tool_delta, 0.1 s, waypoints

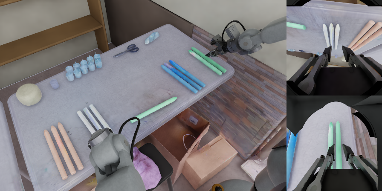R 376 785 912, -33 76 55, 80 -8 60, 28. L -182 716 356, -33 78 53, -76 12 -64, 36. Camera 834, -1 79 61, 100 1 0

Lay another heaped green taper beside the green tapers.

R515501480500500500508 L499499500501500500501
